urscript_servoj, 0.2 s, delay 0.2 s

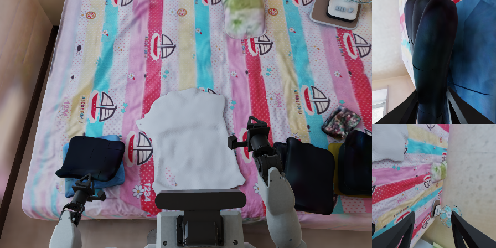R joints 3 -20 3 143 77 -13 75, 483 -212 451, 88 8 -47, 47 5 88, 49. L joints -43 31 18 -105 -52 -15 6, 373 470 111, 89 -15 -43, -44 -4 -90, 36. Camera 54 26 1418, 41 0 -91, -1 -100 -1
servoj([0.0503, -0.3431, 0.0465, 2.4997, 1.3364, -0.2335, 1.3078]) # right
rq_move(117) # right
servoj([-0.7482, 0.5354, 0.3181, -1.8318, -0.9114, -0.2691, 0.0989]) # left
rq_move(154) # left

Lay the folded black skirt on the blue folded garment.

rq_move(113) # right
servoj([-0.7478, 0.5218, 0.3232, -1.8265, -0.9206, -0.2664, 0.1226]) # left
rq_move(255) # left
